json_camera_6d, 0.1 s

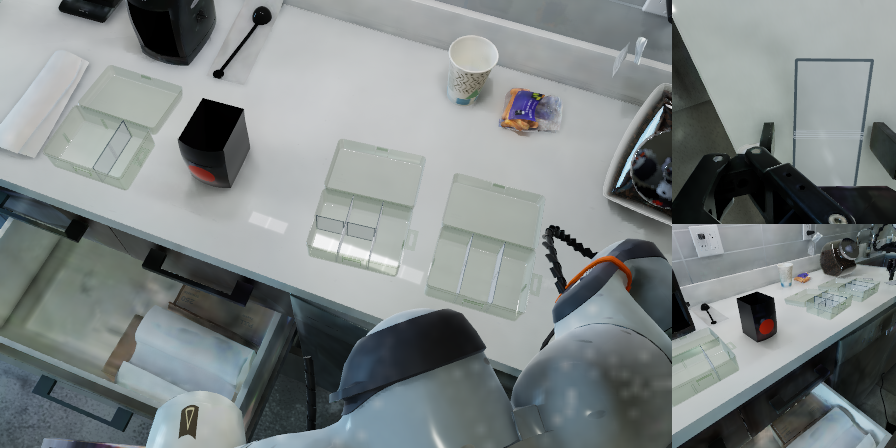R 462 220 956, -2 47 88, 64 -67 37, 69. Camera 962, 0 -45 -89
{"arm": {"position": [0.462, 0.220, 0.956], "rotation": [-0.764, -0.575, 0.293, 0.645, -0.669, 0.369], "gripper": 0.069}}

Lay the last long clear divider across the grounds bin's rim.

{"arm": {"position": [0.465, 0.218, 0.960], "rotation": [-0.764, -0.576, 0.292, 0.646, -0.681, 0.346], "gripper": 0.068}}
